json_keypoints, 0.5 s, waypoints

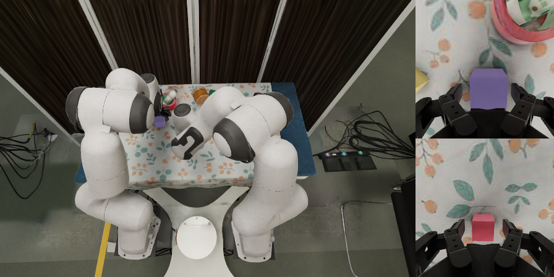R 358 56 36, -1 0 -100, -97 26 1, 61. L 510 219 35, 0 1 -100, 21 -98 -1, 77. Camera -164 -49 1144, 46 1 -89, 2 -100 1
{"right": {"points": [358.5, 56.4, 155.7, 396.9, 45.9, 35.4, 318.4, 67.0, 36.0]}, "left": {"points": [510.8, 217.4, 155.0, 520.5, 171.6, 34.4, 500.0, 266.0, 35.6]}}

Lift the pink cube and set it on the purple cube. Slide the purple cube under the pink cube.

{"right": {"points": [362.5, 62.0, 146.4, 401.3, 51.5, 26.3, 323.2, 73.7, 26.6]}, "left": {"points": [514.0, 216.0, 145.8, 524.3, 169.4, 25.6, 503.9, 263.9, 26.1]}}
